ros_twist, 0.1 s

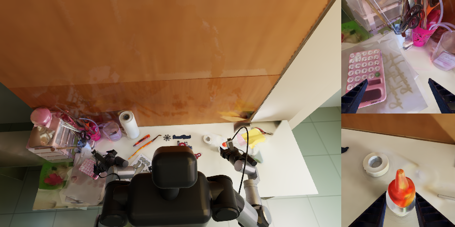R 374 -391 74, 78 21 -59, 26 -96 0, 43. L 282 424 206, 51 65 -56, 79 -61 0, 102. Camera -114 -16 1353, 52 -1 -85, -4 -100 -2

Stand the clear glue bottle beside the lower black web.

right_twist: {linear: {x: -0.002, y: 0.003, z: 0.019}, angular: {x: 0.00, y: 0.00, z: 0.00}}
right_gripper: {position: 0.000}
left_twist: {linear: {x: 0.000, y: 0.000, z: 0.000}, angular: {x: 0.00, y: 0.00, z: 0.00}}
left_gripper: {position: 0.103}
